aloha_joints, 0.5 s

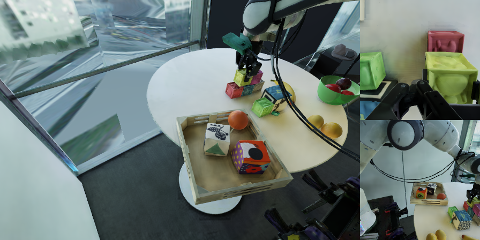R joints -15 46 3 -77 -2 122 93, 716 -163 97, -3 1 -100, 97 -25 -3, 50. Camera 323 445 518, 57 -39 -72, -56 -83 0
[-0.255, 0.810, 0.047, -1.348, -0.042, 2.123, 1.615, 0.57]

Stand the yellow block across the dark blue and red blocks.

[-0.258, 0.820, 0.045, -1.361, -0.042, 2.168, 1.613, 0.12]
